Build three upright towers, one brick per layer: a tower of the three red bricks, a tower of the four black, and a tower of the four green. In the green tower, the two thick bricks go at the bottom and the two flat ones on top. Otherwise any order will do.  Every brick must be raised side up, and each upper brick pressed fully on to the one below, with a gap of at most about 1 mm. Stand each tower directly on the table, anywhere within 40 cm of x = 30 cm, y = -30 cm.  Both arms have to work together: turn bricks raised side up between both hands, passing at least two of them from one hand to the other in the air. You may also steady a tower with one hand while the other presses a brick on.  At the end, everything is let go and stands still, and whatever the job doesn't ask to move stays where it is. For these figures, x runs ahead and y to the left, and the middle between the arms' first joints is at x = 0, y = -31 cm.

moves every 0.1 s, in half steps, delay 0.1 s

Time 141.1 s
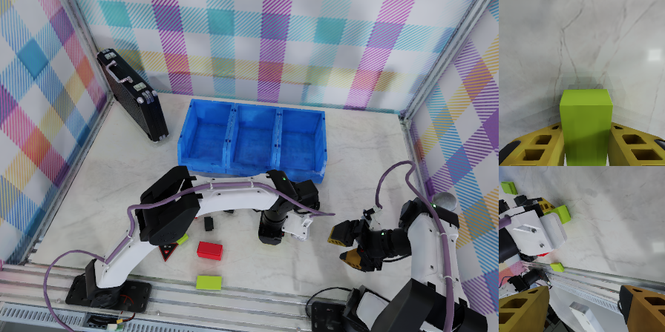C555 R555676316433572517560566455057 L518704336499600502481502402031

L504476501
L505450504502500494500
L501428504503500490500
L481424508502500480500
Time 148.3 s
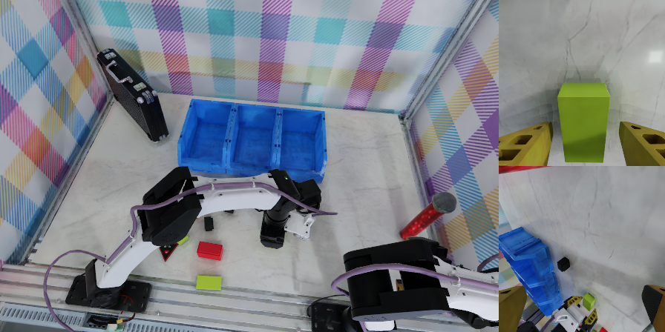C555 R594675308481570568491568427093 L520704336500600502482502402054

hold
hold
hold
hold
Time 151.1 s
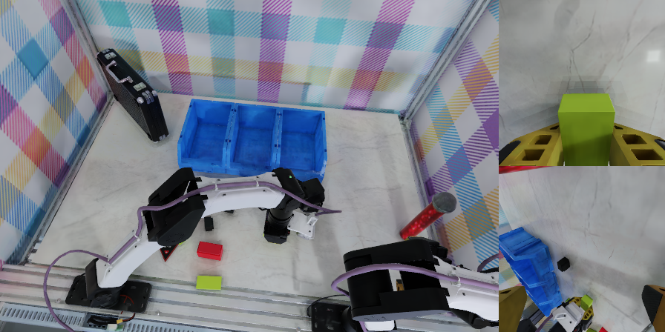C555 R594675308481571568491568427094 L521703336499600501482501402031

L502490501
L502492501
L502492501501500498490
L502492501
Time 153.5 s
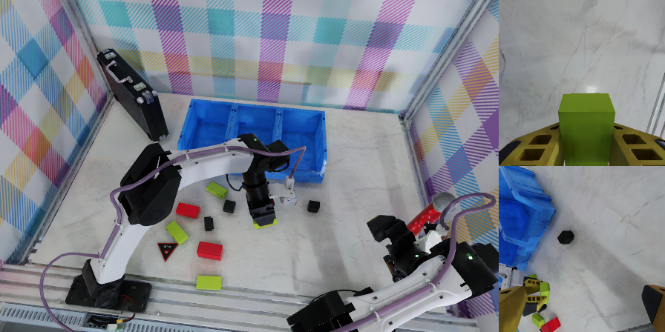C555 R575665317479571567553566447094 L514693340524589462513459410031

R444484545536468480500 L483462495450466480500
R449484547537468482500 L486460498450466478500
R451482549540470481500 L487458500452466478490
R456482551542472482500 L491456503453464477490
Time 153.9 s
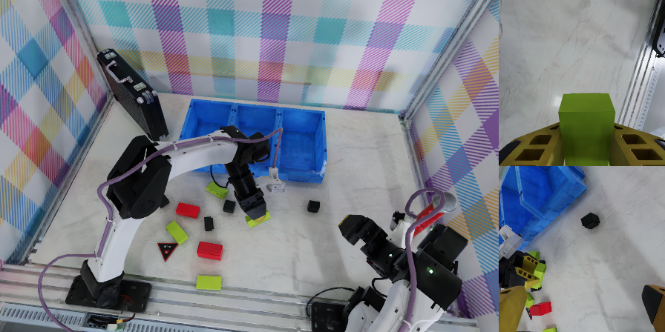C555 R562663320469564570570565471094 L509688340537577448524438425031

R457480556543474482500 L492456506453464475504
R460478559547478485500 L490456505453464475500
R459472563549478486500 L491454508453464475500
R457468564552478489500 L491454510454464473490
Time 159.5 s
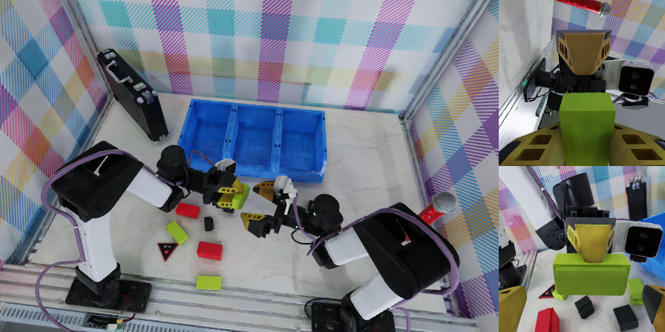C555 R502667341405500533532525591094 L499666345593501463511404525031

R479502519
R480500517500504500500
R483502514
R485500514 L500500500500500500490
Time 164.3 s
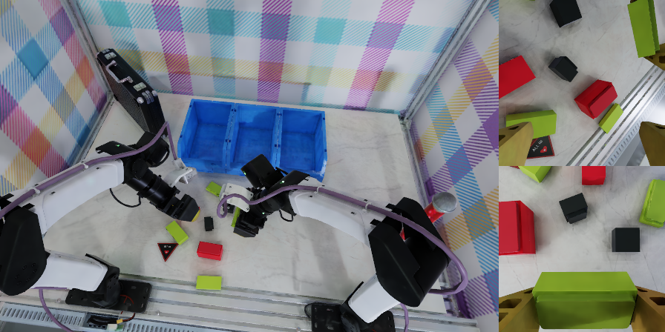C555 R498687339457590509521501598063 L462679338552584488567451444086

R531550476488486438500 L447530481538510539500
R533550477489486436500 L447528487540510540500
R534554479489488444500 L450532492538508537500
R536556478488492452500 L458530501539506536500
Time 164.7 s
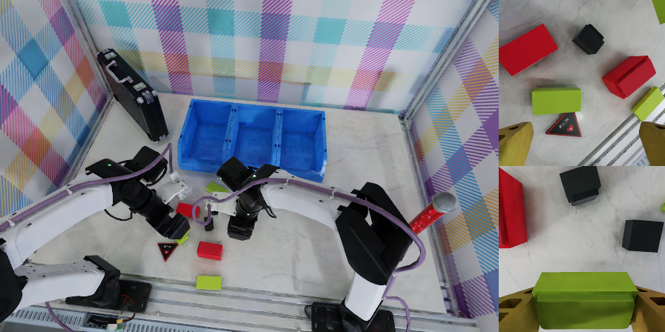C555 R496693338481598505514497599063 L454684332534594501570476433086

R538544479491494463500 L470522509529504526500
R533534481491496474500 L482520515524500518500
R526524485493498483500 L493520521518496510500
R521524486494498487500 L499522516515496507500
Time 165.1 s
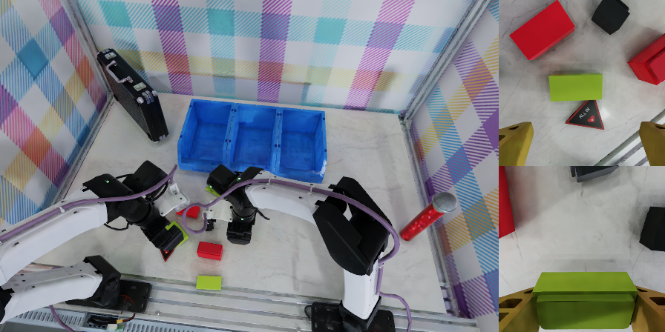C555 R499698337495600504511497599063 L449688331521597512568494427086

R519526485491498489500 L503516516511496504500
R518526485490498491500 L505510516510496501500
R518524485492498491500 L510510516509496499500
R518520485492498491500 L510514514507496498500
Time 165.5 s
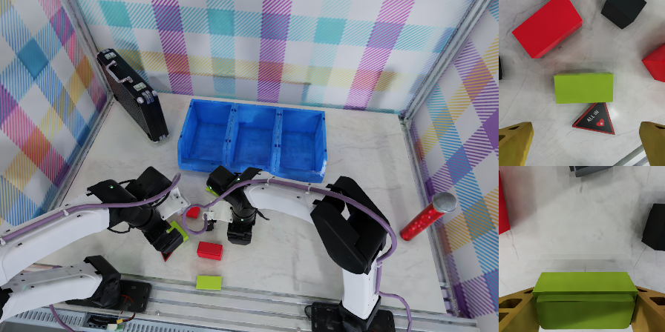C555 R499699337496600503511497599063 L448691332517597516568500426086

R517520486492498491500 L511514512505496497500
R517520486492498493500 L511510512503494497500
R517518486492498493500 L512504510501494496500
R515516486494498494500 L510504509
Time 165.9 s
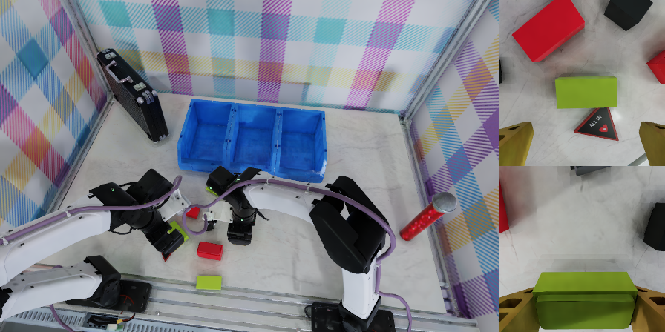C555 R499700337497600503511497599063 L448693333518597518567501426086

R515514486494500494500 L508504507
R514512488494500494500 L507504504
R512508489495500496500 L507504504
R509504490 L507504504
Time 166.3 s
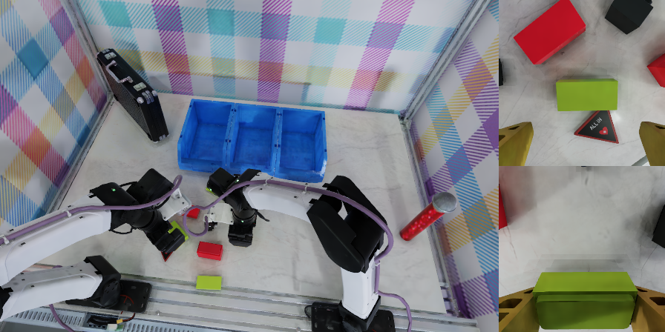C555 R500702336499600502510498599063 L449693333518597518568501427086

R506500494 L505502504
R503498497
R501496498
R500496500
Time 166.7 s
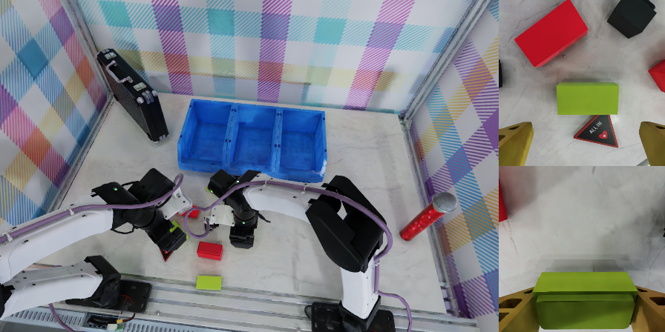C555 R501702335500600500510499599063 L449694334518597518569501428086

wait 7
R501504498498500499500 L502506501
R501510496497500497500 L504514501
R501516496 L507528504502502501500
R504520495495500494500 L508538507
R504522495495500494500 L510538509
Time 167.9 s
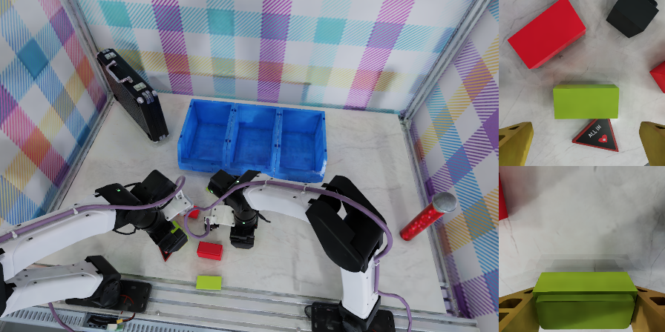C555 R501702335501600500510500600063 L450696333518597518569501427086

R503522497495500494500 L509522511
R503520497495500494500 L510516514506500495500
R503516499 L510514514506498495500
R503514499 L508518509
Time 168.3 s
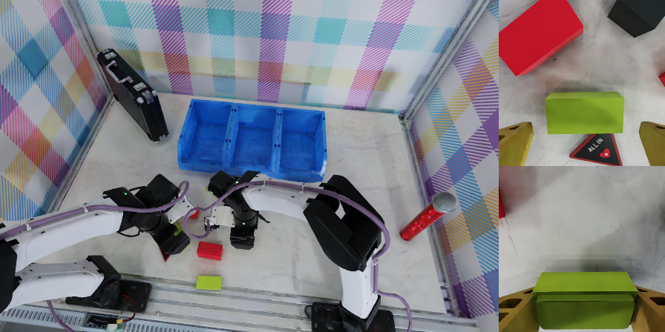C555 R502703335501600499510500600063 L451700334518597518568501427086

R503514499 L506518508
R501514498 L506516508
R500510500 L506516508
R499504502 L504516508
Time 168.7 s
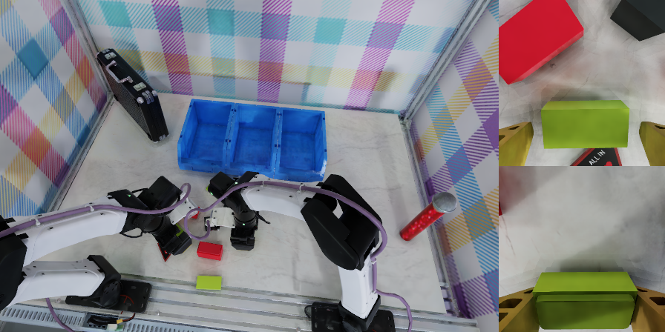C555 R502705335503600498510502599063 L451703335518597518568501427086

L505510506
L503504505
L501502504
hold
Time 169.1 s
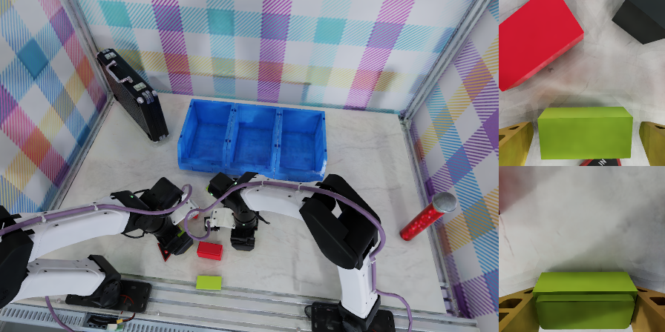C555 R502705334503600498510502599063 L452705335519596519568501427086

hold
hold
hold
hold
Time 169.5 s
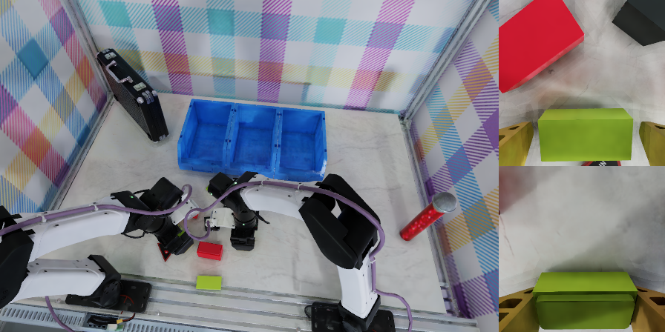C555 R502705334504600497510502599063 L452705335519596519568501427086

R497498503501500503514 L498500499500500500481
R497496503501500503506 L497500501500500500481
R495494503503500503520 L500500500500500500478
R495492503503500503514 L500500500500500500488
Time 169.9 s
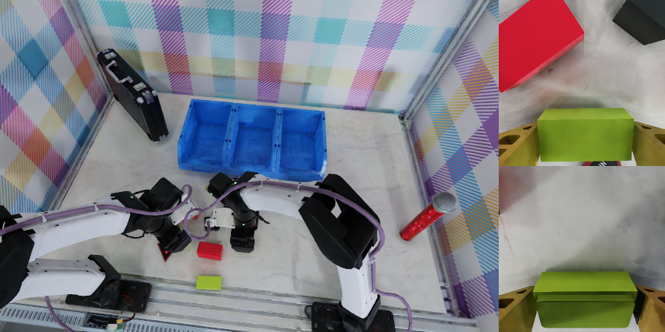C555 R502705334504600497510502599074 L452705335519596519569501427066

R495492503503500503510 L500500500500502500493
R496492505 L500500500500500500494
R496492505 L503486503502500501494
R496492505 L506474506503500499504
R494480506 L508448509501500496500
R489470509505502506500 L509422511500498494500
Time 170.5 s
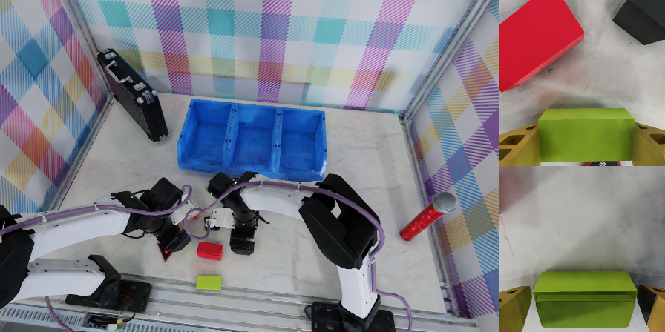C555 R502705335504600497510502599086 L452705335519596519569501427063

R489446509506502508500 L515410511490496484500
R492428506506502508500 L516414503478496478500
R499418502507506517500 L517430493463494471500
R502416501508510528500 L526438483456496467500
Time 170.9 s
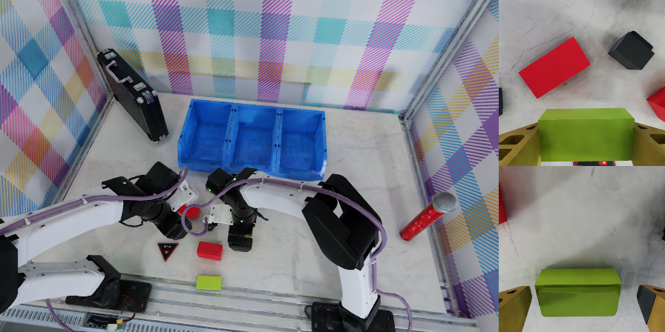C555 R500701336501600499510500600086 L454693340525595519572495430063

R508424496509516538500 L538444479451500463500
R515442492509520545500 L547444479450500461500
R513456494510524549486 L552442483450500459500
R501458498512524554486 L554440483451498457500
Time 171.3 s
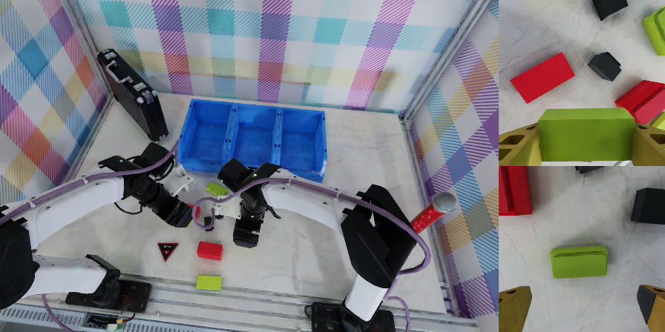C555 R503690335486599504515498599083 L459686341538592502572471437063

R489452507515524559492 L555438484449498454500
R486448510515524564500 L557438487449496454500
R486444512517524564500 L558436489448494454500
R486442512517524564500 L558434489448492454500
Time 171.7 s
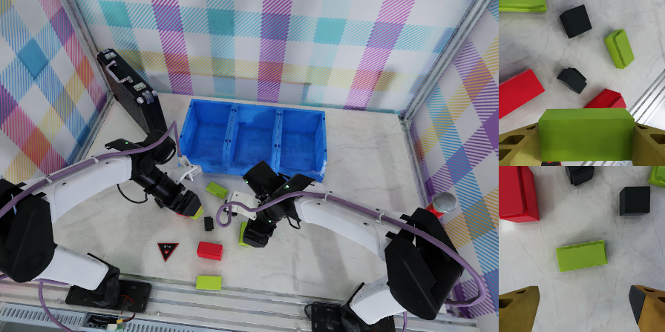C555 R506685333465593512527498596073 L466681342554583486567448447063

R484438512519524567500 L558432489448490454500
R483436514519524567500 L559430492448490454500
R485434514519522567500 L560428496446488451500
R484430516519522567500 L559428500446488451500
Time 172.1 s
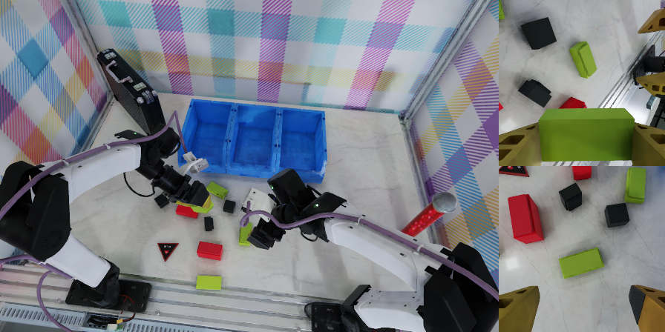C555 R508680332445581523539501592073 L474676343568568473558427462063

R486428517521522567500 L558428502446488451500
R489426515521522567500 L561424507446488451500
R491422516522522568500 L563424512449488450500
R493416517522522568500 L565422514451488449500
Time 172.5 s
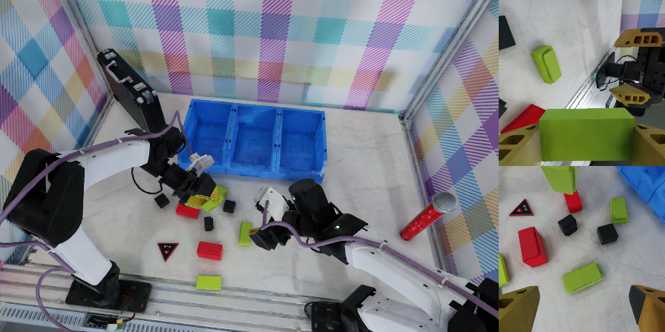C555 R509675332431563534549506587073 L481671343580548464546413485063

R493412517524522569500 L565424514452490447500
R495410517524522569500 L565430506451492449500
R495408517526522569500 L563434501454496452500
R496410518526520565500 L558422502466498454500
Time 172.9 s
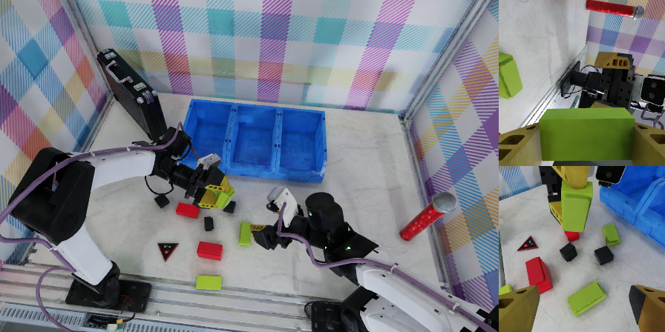C555 R509670332422543546556515582073 L489669345590526465532406512063

R498414518524518556500 L552412502480502456500
R493418523523516547500 L545416491486506460500
R488424524523514541500 L536430480488508467500
R486436523520512536500 L527444473490510474500
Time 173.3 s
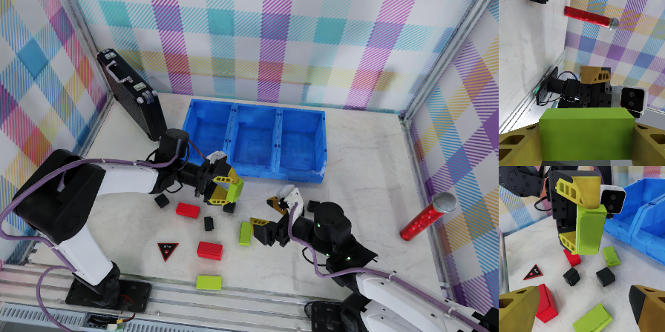C555 R509665335419525553558522578073 L495665349594512468519404522063

R491450516518510529500 L517450472494510479500
R491454514515508524500 L509452478501510484500
R490456512517506520500 L502460486508508488500
R488462513514506517500 L501476490507508492500
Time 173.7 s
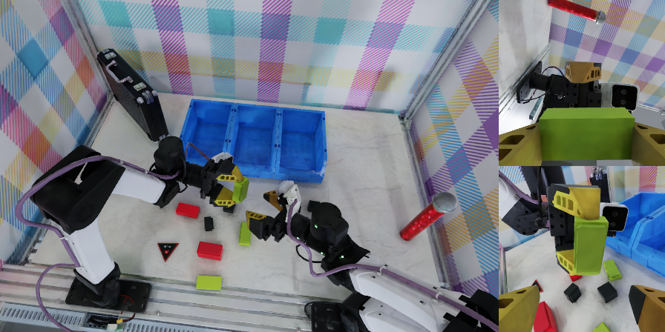C555 R506663337419518556559524577073 L498660347594502467512405528063

R490460512514506517500 L501486490506508495500
R493456510515506518500 L501492490506506495500
R498450508515504518500 L501494490505506497500
R498450506515504518500 L501496492505506497500
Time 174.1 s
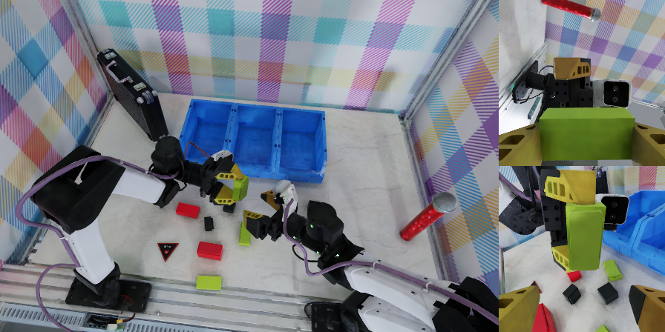C555 R505664338419519556559525577073 L498658347594501466510404527063

R498452506515504518500 L500500494
R498452506516504516500
R499458504514504515500
R499468502511502512500
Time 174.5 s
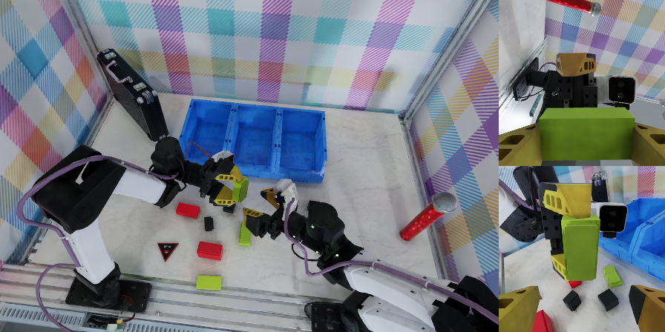C555 R505662339420514558559524577073 L498658345593501464510404525063

R500476500508502509500
R503488499
hold
hold
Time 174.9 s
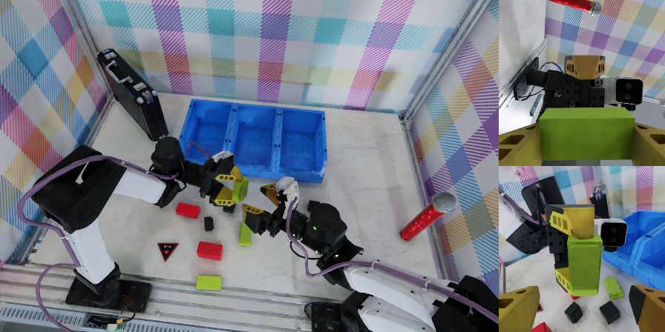C555 R504658339420508559559524577073 L498658345593501464510404525063

R503506499
R501506498
hold
hold
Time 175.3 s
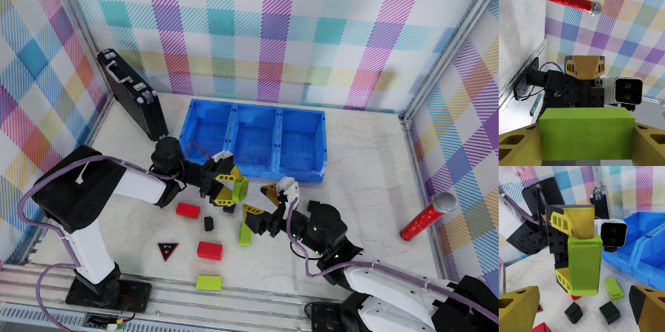C555 R504658339420508559559524577073 L498658345593501464510404525063

hold
R495502503
R491502508
R478502516
R471502524500498500500
R469494526
R470474528505500506500
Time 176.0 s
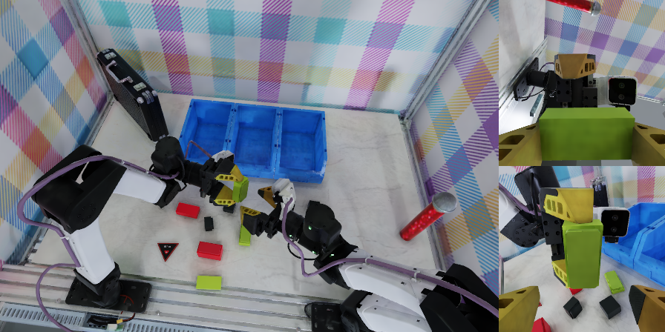C555 R503663340420513558559525577073 L498658345593500464510404524063

R471462526508500509500
R471464524508500509500
R473472525506500506500
R476474522505500506500
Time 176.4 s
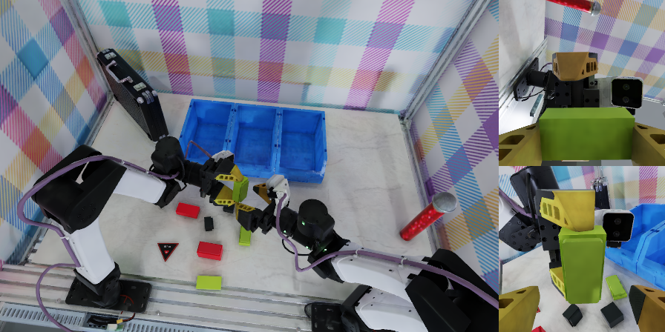C555 R500662342419511558559525577073 L498658345593500464510403524063

R476474522505500506500
R476476522505500506500
R479478519505500504500
R484478516
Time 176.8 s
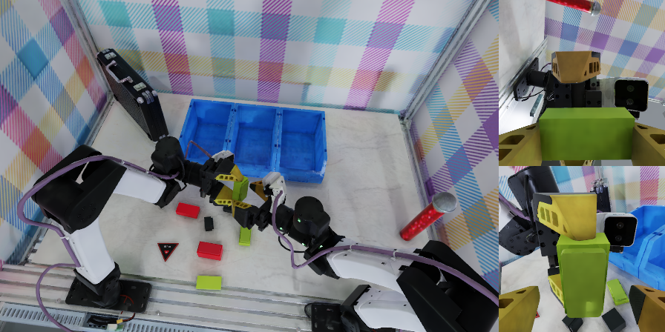C555 R498662344419511558559525577073 L498658345593500464510403524063

R488476513505500504500
R488476513505500504500
R488478513505500504500
R488478513505500504500
R491482510
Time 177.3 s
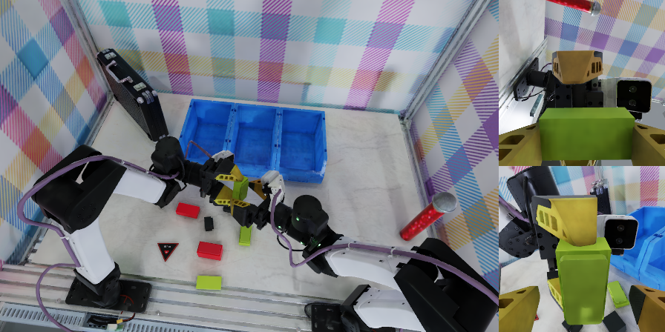C555 R497661345419510558559525577073 L498658345593500464510403524063

R496490505
hold
hold
hold
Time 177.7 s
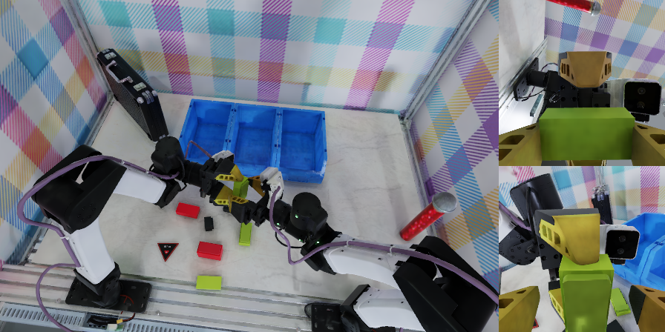C555 R496659346419508558558524577073 L498658345593500464510403524063

R497502501500500500467
R497502501500500500467
R499502502500500500466
R500498500500500500483
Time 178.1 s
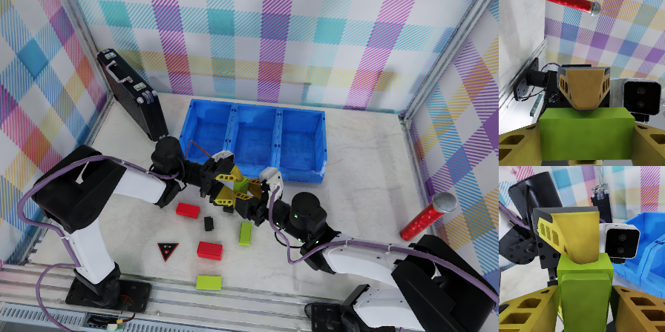C555 R496659346419508558558525577037 L498658345593500464510403524063

R500498500500500500491
R500498500500500500494
R500498500500500500494
R500498500500500500494
R500498500500500500504 L500500500498500499526
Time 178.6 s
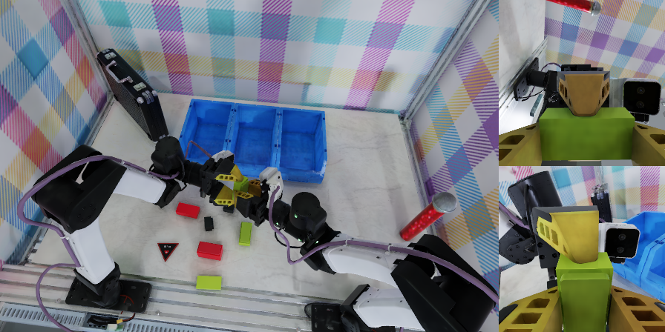C555 R496659346419509558559525577031 L498658345593500464510403524063

L497500501498500499526
R506498495 L489500503498500499516
R514502490 L481496507
R524508483491504495500 L459496510503500503500
